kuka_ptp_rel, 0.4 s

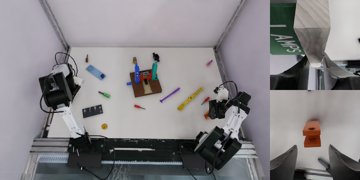R joints -42 59 37 -48 -23 -47, 174 -406 94, 50 8 -87, 17 -99 1, 55. L joints 18 116 78 -63 -11 36, 268 449 44, -22 12 -97, -33 -94 -4, 20. Camera -185 27 990, 49 1 -87, 1 -100 -1

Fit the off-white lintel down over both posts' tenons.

R: GRIP(55.4)
L: PTP_REL {A1 -4.58, A2 -1.60, A3 0.29, A4 9.18, A5 -1.99, A6 -12.86}
L: GRIP(0.5)
